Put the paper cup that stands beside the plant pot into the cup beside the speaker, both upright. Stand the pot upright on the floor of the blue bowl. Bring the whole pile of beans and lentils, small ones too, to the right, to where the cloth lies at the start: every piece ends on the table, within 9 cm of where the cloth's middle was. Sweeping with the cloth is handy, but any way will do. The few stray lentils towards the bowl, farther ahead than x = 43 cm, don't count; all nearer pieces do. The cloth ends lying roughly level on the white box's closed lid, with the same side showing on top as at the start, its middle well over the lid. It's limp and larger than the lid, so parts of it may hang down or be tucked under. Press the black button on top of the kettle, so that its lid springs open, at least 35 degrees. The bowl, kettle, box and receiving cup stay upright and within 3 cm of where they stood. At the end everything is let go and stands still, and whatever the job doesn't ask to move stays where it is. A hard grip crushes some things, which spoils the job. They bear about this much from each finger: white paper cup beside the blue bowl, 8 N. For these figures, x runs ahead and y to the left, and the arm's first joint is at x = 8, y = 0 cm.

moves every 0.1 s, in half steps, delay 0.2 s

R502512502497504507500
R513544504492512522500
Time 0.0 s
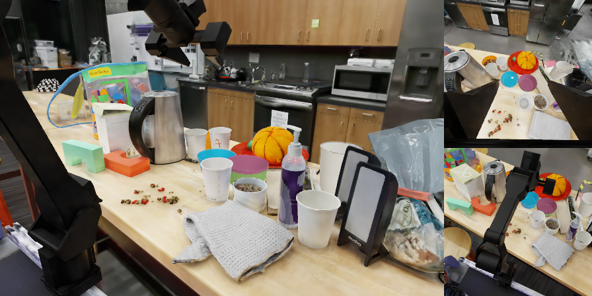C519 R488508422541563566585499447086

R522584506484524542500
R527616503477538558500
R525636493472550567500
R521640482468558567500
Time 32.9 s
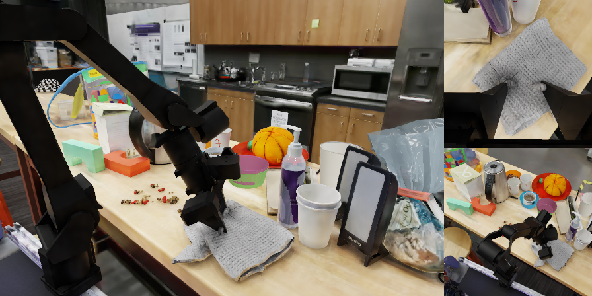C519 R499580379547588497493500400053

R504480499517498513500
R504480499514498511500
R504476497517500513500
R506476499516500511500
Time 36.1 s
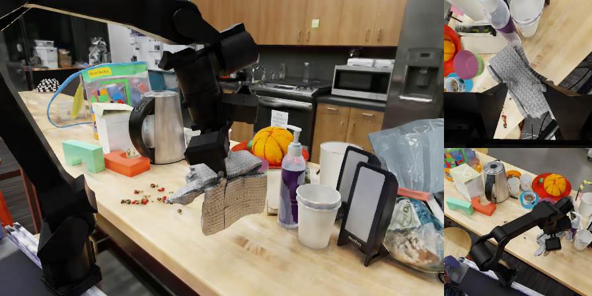C519 R499549378528594518490521403053

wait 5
R498498502
R494500513500498502500
R487502529500494502500
R480502543498492502500
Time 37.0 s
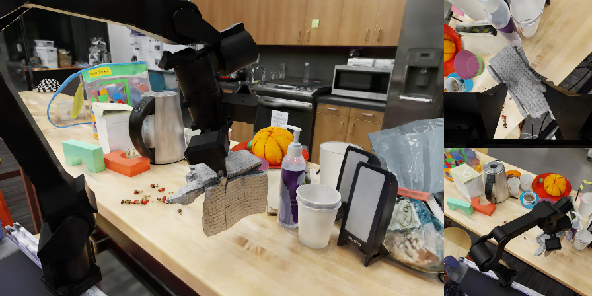C519 R499549379528594518491521403053

R472504554496490503500
R464504564494490503500
R453504570494488503500
R441502577494486501500
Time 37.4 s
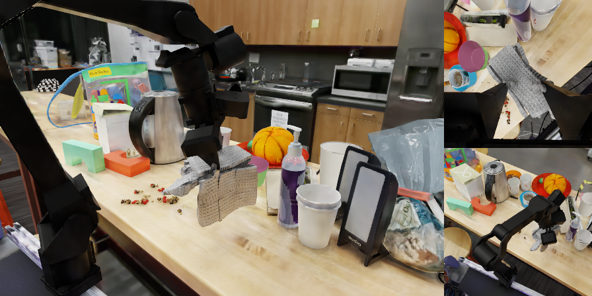C519 R493549390525595518497519402053

R432504578494484499500
R421504578494484499500
R412504574495482497500
R405502569497482494500
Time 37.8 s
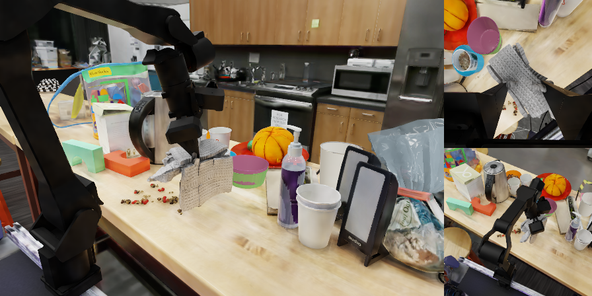C519 R480550405524596516508515401053

R400502562497482494500
R397502555497484494500
R394502543499484494500
R397502534501484494500
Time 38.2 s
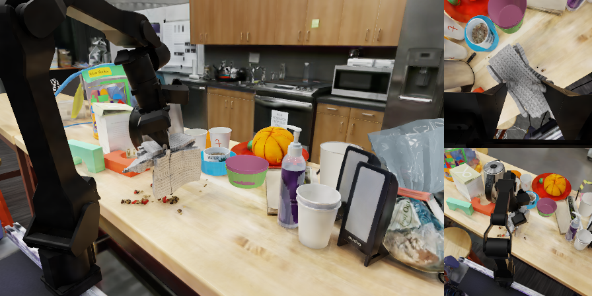C519 R460550418525595517521512403053

R401502525503484493500
R410500518503486493500
R422500509503488493500
R436500504503490495500
